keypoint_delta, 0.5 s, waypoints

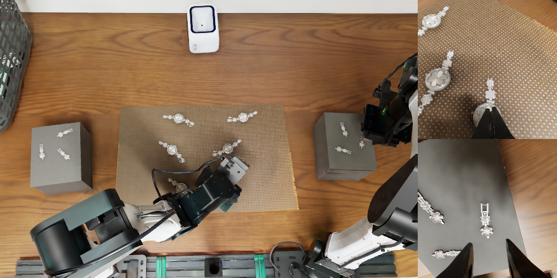R 406 766 299, -1 100 -3, 95 0 -31, 24. L 88 851 232, 54 58 60, 74 0 -67, 1. Camera 903, 3 93 36, 100 -3 0

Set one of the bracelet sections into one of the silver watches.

R494509486504501498496501506 L500500500496500503503500497
